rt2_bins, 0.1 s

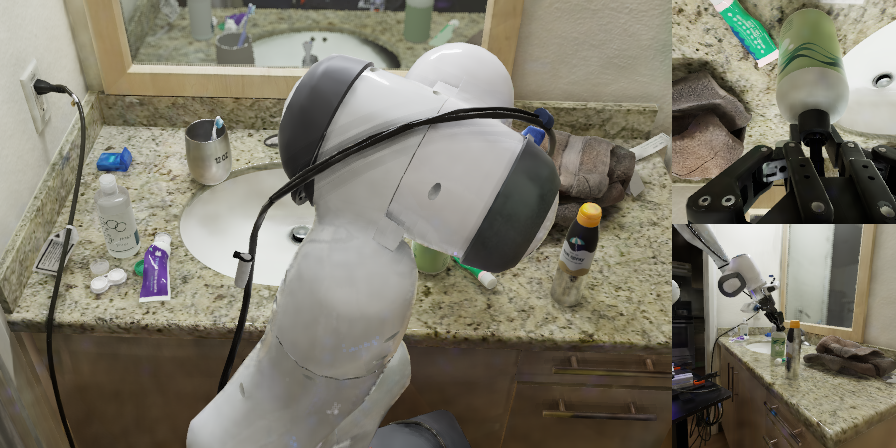R 401 -354 144, 53 -22 -82, 38 93 -1, 27. Camera -451 123 946, 70 -25 -67, -34 -94 0

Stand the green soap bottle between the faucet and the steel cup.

0 127 129 132 129 128 128 254
